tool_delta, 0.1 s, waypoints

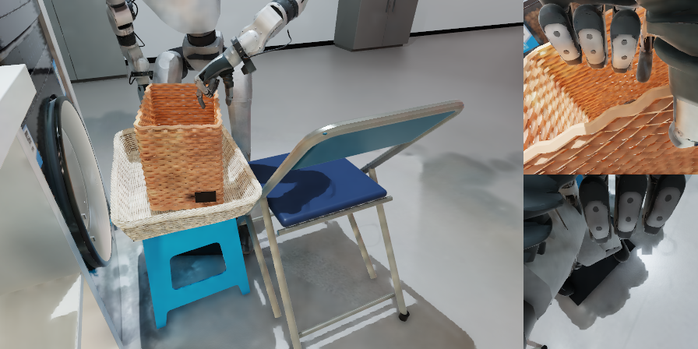R -355 448 1113, 77 51 38, 36 -85 39, 90, tips -35 -58 129, -40 -171 116, -7 -90 78, 6 -95 73, 20 -99 74. L -110 289 741, 6 100 2, -98 6 -18, 50, tips -8 67 140, -8 133 143, 3 91 84, 15 95 78, 26 99 74. Camera 615, 0 56 83, 100 0 0

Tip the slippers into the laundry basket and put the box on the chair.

L499502509499500500501
